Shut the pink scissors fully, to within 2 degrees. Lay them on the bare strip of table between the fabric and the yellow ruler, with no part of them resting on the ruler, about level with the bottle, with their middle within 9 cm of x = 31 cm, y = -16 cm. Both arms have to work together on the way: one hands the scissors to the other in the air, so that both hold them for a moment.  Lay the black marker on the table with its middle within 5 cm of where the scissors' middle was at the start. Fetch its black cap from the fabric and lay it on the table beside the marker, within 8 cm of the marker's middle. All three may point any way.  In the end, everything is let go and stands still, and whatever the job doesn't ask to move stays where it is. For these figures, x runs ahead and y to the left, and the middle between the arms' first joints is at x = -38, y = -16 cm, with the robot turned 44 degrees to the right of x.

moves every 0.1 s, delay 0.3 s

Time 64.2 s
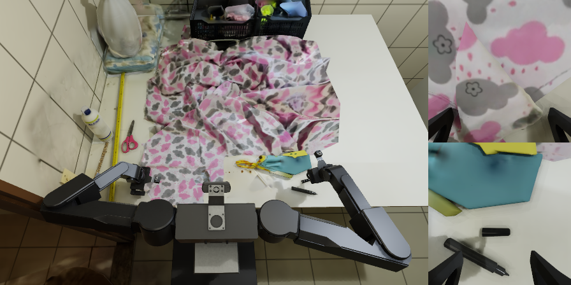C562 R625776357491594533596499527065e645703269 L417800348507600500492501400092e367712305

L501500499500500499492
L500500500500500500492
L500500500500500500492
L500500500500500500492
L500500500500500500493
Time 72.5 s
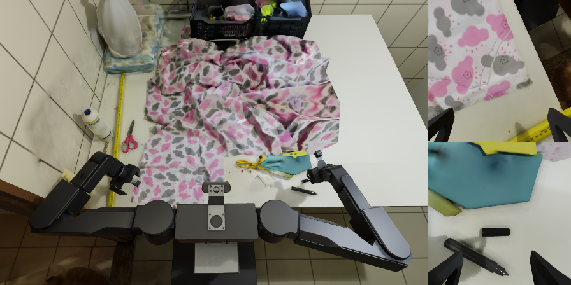C562 R625776357491594533596499527065e645703269 L409775340522597489456499410093e366706290

hold
hold
hold
hold
hold
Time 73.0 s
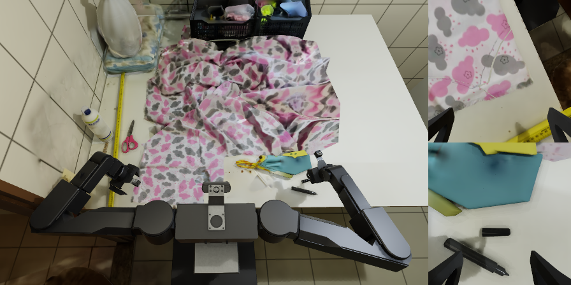C562 R625776357491594533596499527065e645703269 L409775341522597489456500410093e366706290

hold
hold
hold
hold
hold
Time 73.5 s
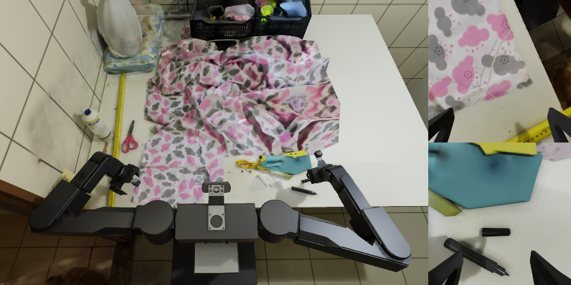C562 R625776357491594533596499527065e645703269 L409775341522597489456500410093e366706290

done
